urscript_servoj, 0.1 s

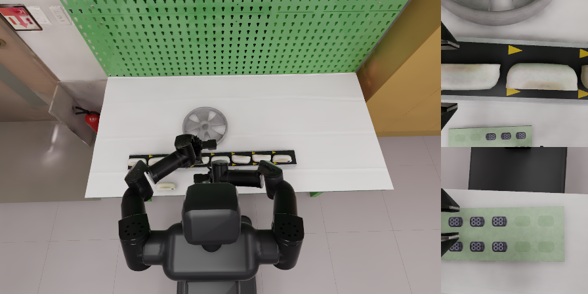R joints -55 -12 102 -84 -24 65 30, 350 -15 33, 0 0 -100, 100 7 0, 21. L joints -51 22 -75 -75 -9 50 -63, 492 94 107, 1 -15 -99, -100 -7 0, 63. Camera -23 -20 1427, 40 -1 -92, 0 -100 1
servoj([-0.9594, -0.2128, 1.7762, -1.4661, -0.4106, 1.1319, 0.5174]) # right
rq_move(203) # right
servoj([-0.8820, 0.3795, -1.3080, -1.3010, -0.1484, 0.8776, -1.1062]) # left
rq_move(101) # left

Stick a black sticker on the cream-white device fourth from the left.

servoj([-0.9417, -0.1990, 1.7840, -1.4232, -0.4013, 1.1042, 0.5149]) # right
rq_move(205) # right
rq_move(97) # left
